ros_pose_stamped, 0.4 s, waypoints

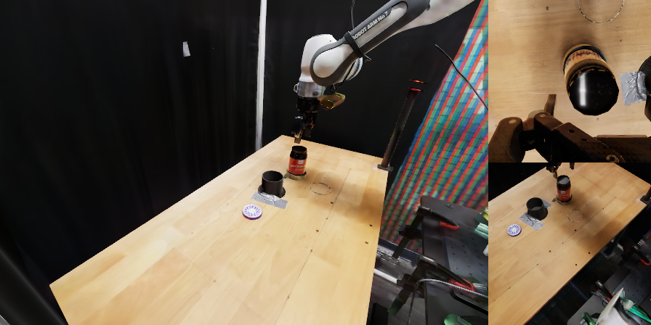R 640 -48 168, 1 0 -100, 1 100 0, 88. Camera 363 662 460, 55 -69 -48, -78 -63 1
pose: {position: {x: 0.6396, y: -0.0483, z: 0.1685}, orientation: {x: 0.006, y: 1.000, z: 0.001, w: 0.004}}
gripper: {position: 0.0876}

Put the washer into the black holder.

pose: {position: {x: 0.5544, y: -0.0630, z: 0.1754}, orientation: {x: 0.036, y: 0.999, z: 0.002, w: -0.041}}
gripper: {position: 0.0476}
